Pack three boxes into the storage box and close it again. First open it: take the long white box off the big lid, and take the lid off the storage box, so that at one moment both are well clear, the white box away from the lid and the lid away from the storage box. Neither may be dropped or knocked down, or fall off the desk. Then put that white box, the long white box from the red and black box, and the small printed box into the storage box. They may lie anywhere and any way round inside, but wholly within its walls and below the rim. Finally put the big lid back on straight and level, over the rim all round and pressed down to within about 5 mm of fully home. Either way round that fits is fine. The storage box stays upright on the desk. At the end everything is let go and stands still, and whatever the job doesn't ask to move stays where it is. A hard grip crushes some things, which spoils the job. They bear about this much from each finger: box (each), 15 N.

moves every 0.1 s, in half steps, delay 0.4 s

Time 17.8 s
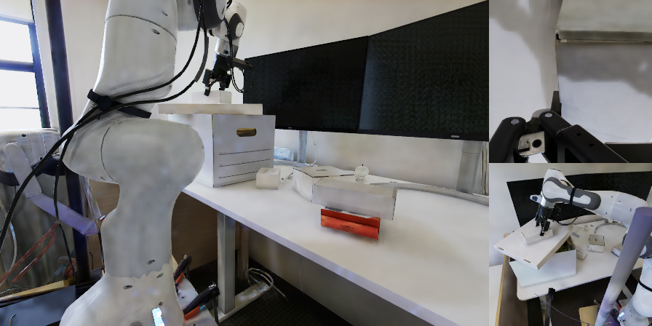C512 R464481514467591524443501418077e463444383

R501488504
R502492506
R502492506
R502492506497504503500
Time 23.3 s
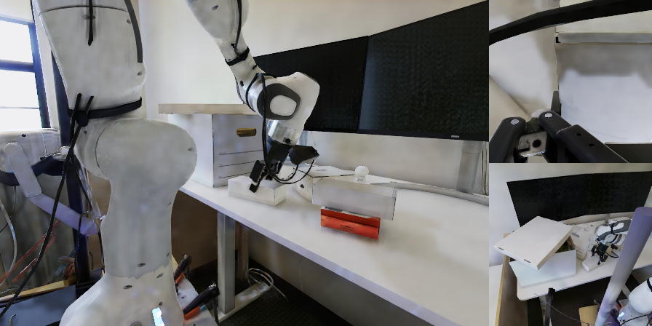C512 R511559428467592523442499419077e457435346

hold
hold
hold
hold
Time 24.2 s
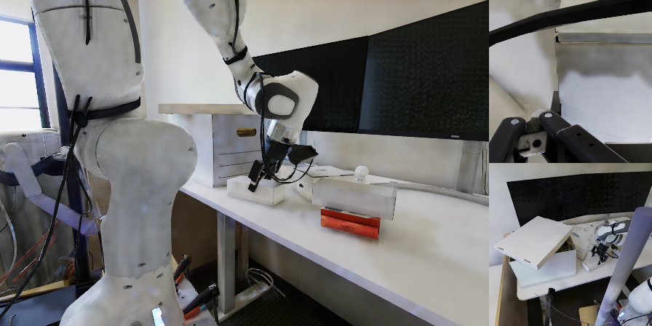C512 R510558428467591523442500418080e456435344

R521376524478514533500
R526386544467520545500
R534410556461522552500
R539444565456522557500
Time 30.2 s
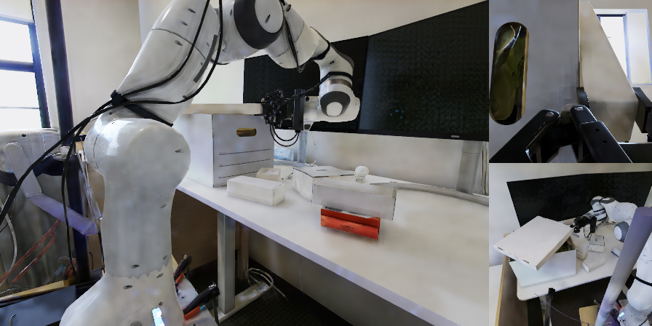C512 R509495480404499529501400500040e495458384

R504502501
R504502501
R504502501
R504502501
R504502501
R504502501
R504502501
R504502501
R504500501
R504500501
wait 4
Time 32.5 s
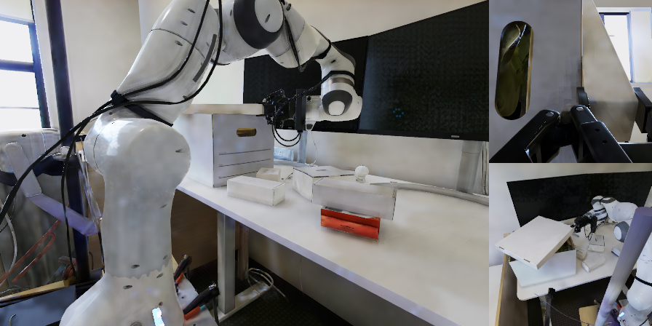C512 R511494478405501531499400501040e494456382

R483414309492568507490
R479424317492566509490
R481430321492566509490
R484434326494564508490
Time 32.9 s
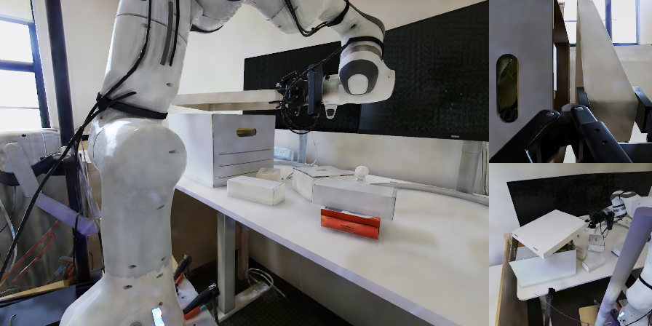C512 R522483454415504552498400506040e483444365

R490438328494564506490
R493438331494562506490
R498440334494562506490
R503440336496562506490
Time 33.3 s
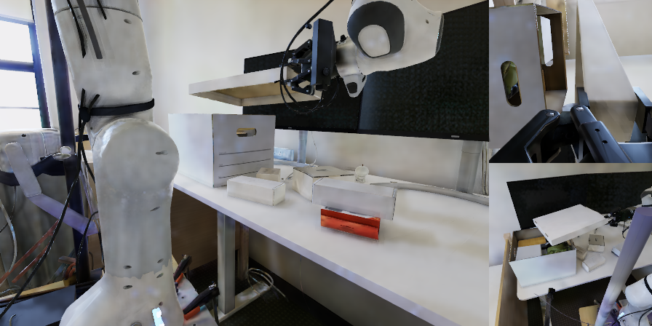C512 R527471424435508576502401512040e462436343

R508440339495562504490
R512442339495560504490
R516442342495560504490
R524440342493558504490
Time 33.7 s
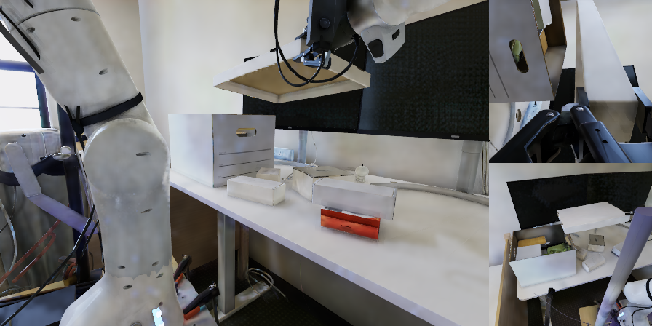C512 R531463395462512592507401516040e441437331

R530436342493558504490
R538434339491558505490
R542432340491558505490
R548432340489556506490
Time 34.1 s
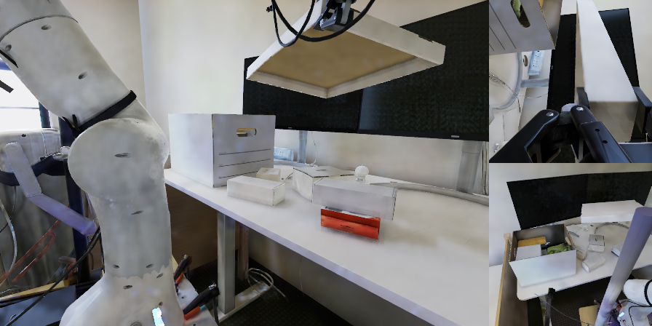C512 R535455367492516598513402517040e427441329

R553430340490556508490
R569426349486552515490
R583424361484550522490
R586438454482522534490
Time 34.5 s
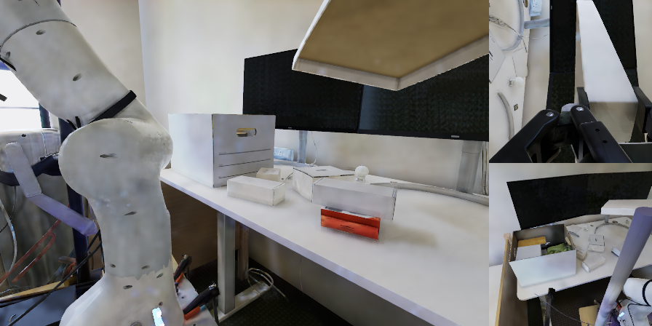C512 R541446340522521595519403517040e422442330

R582454542483498544490
R566478623489472548490
R550494669492458549490
R529504683495452548490
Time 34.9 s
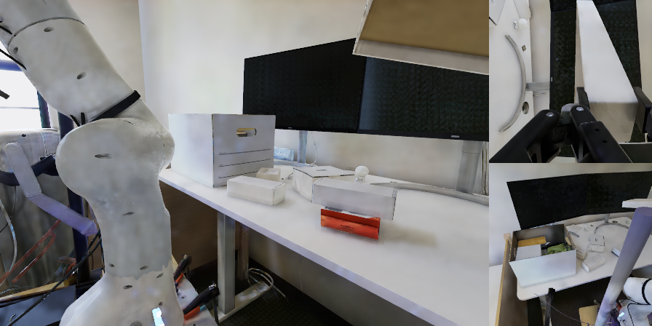C512 R549435314546531583532407517040e429440330

R510504683497450546490
R494496673499452545490
R487490665499454545490
R480478613493466541490
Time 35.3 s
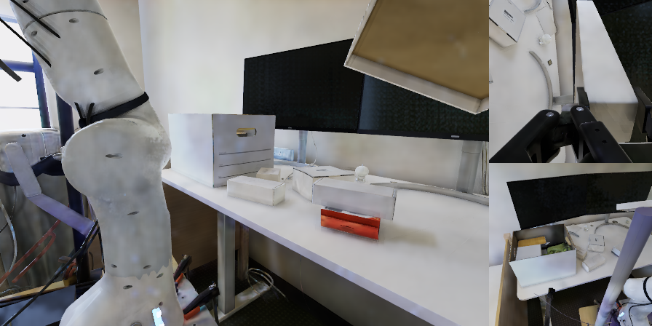C512 R558434334523545586549418530040e444437331

R476472565487476536490
R479470526491488522490
R486470509496496512490
R489472504502498506490
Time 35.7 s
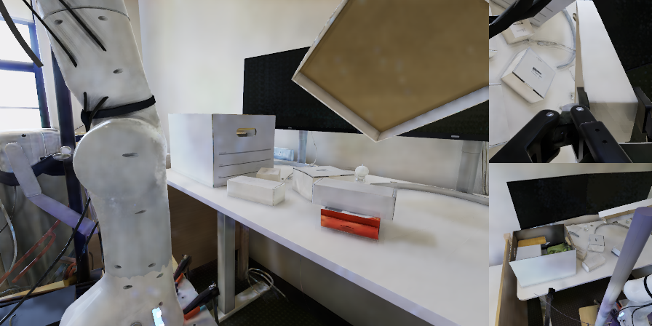C512 R557436355494550586556430544040e457436334

R487476506506500504490
R488478508508498504490
R489480512508498504490
R492484509508498504490
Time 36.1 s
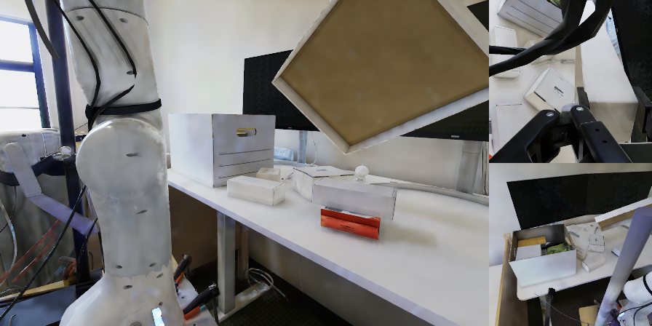C512 R556435360482556581560441554040e466436336

R496490506
R499496503
hold
hold
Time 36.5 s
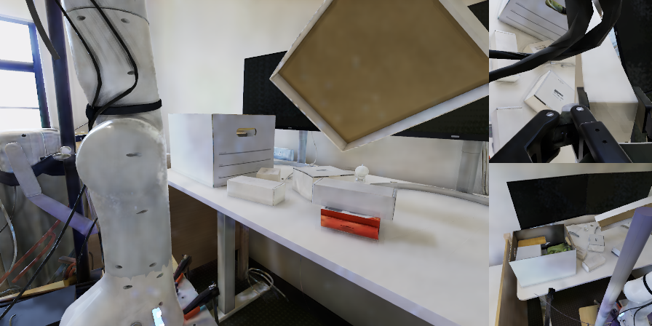C512 R555433361481554582560440553039e466436336

hold
hold
hold
hold
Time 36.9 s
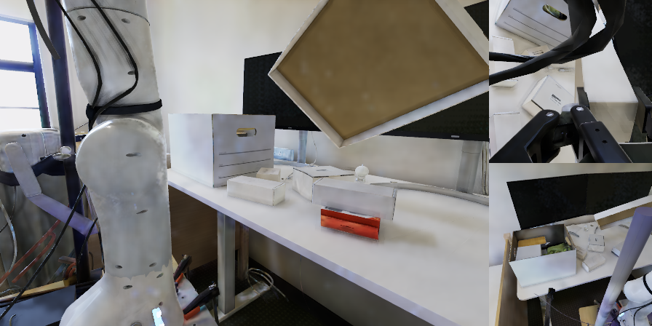C512 R555432361481552583561440552039e466436336

R492492501496502506490
R485484501492504513490
R473470503484506527490
R467458503477510538490
R460454507471510544490
R458454508467512545490
R452458514464512548490
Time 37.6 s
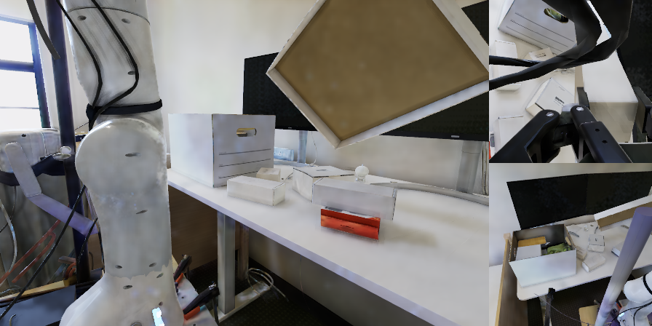C512 R552430361478553582565445553039e468437337

R446460521464512548490
R428466537464510548490
R412470551463510547490
R391482578467506541490
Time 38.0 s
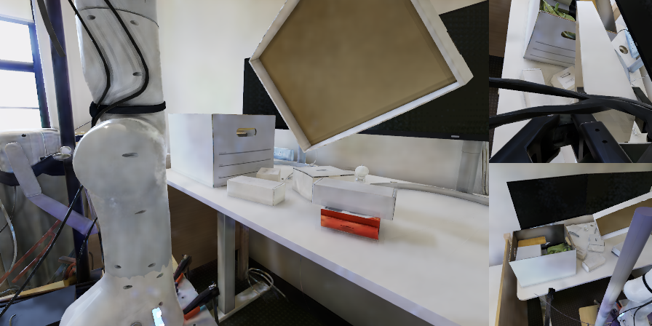C512 R543422363468556576578469555039e472437338

R371492597474504536490
R357510613485500524490
R351524621495500516490
R348544624504498511490
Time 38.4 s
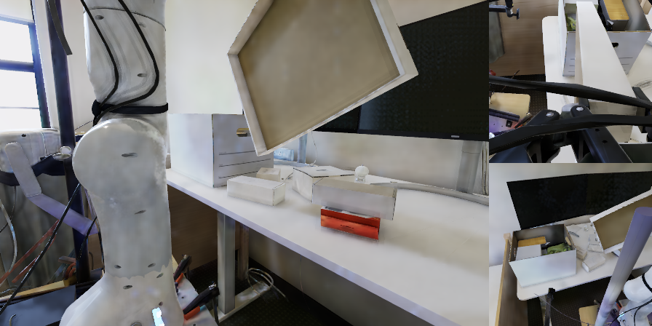C512 R534418368458559569583496555039e473438339

R349560626507496508490
R356576628510494503490
R363586630511494501490
R369592630510496499490
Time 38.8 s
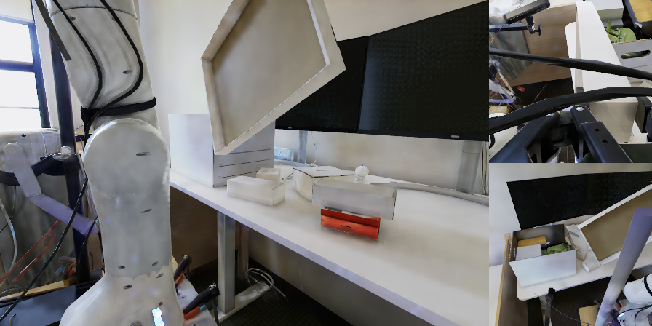C512 R517416385451562561582510556039e459436339

R373592630509498497490
R378588631510500499490
R382584631511502501490
R389584631511504502490
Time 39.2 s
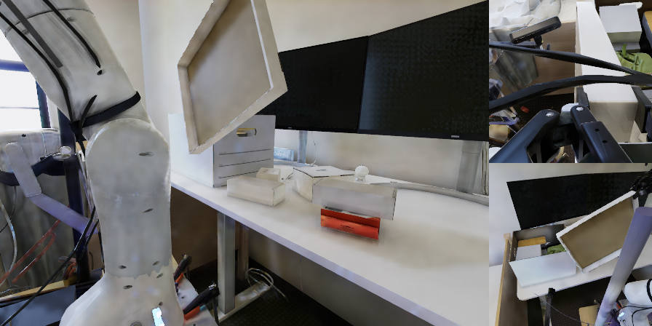C512 R495423408446559560578509562039e437437335

R395586631510506505490
R403592631511506507490
R411596628510508509490
R427596614508510510490
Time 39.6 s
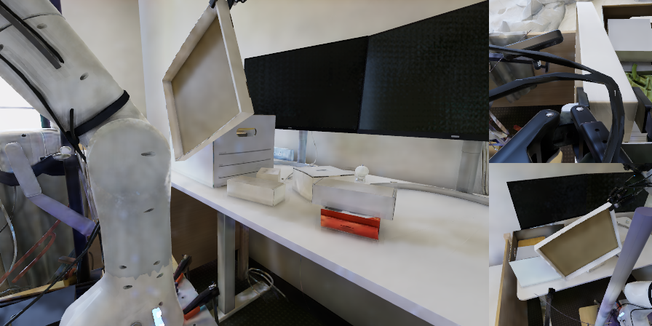C512 R479432426444558559576507565039e425440333

R440594601506510513490
R455588583506510513490
R463582572506510511490
R472582565508510510490
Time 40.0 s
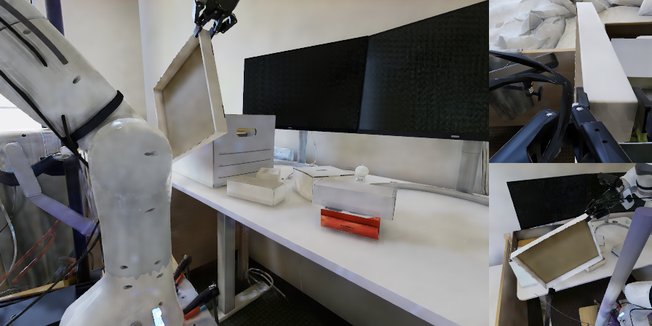C512 R465444448442553561575508565039e418443333

R475584563508510510490
R495582529511508509490
R513578494513506506490
R529572461515506506490
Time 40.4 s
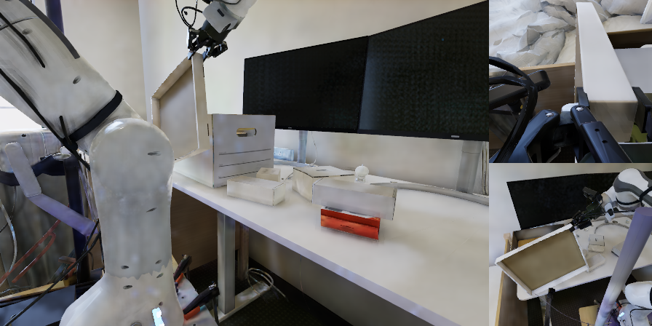C512 R456457463439547564577514562039e417444334

R534568444516506505490
R532568434518506504490
R524570428518504504490
R519572426518504502490
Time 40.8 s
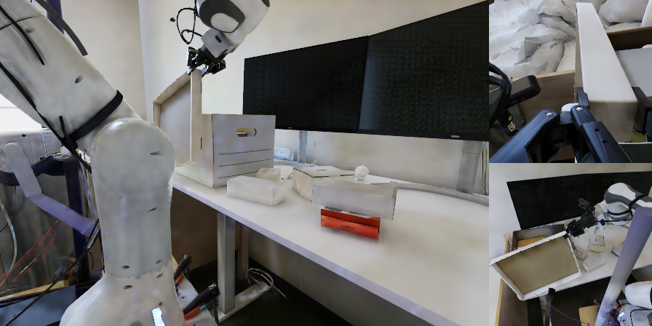C512 R456467467438541567577518561039e417444334

R517574426518504502490
R511570435515504501490
R508562442515502499490
R498544458509502497490
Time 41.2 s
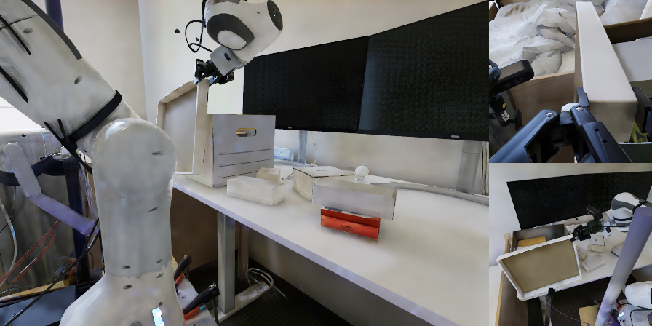C512 R463476460437532571578518560039e417444332

R492530471507500496490
R487518481504500492490
R486514484504500492490
R487514486504500492490
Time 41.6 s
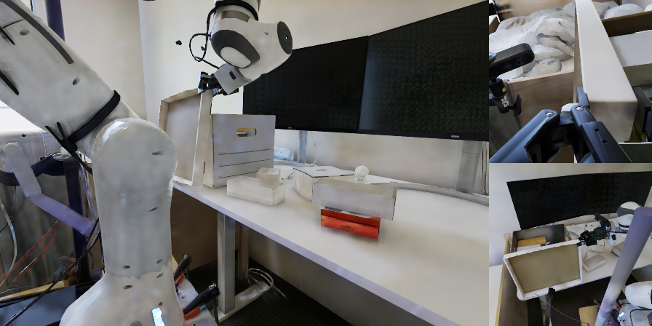C512 R467484453437525574578518560039e417445330

R487514486504500492490
R487512487502500493490
R490510491
R494508496
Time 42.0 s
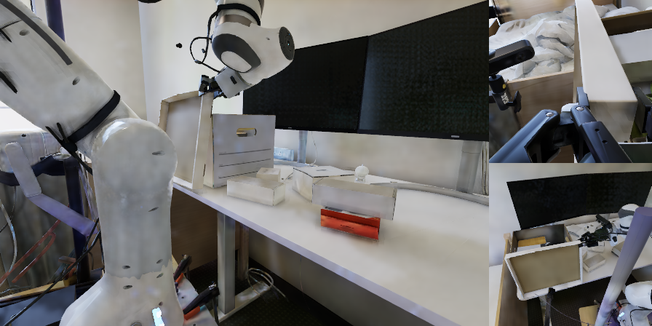C512 R467485452437524574578517560039e417445329

R499508498
R503506501
R505506502
R505504502
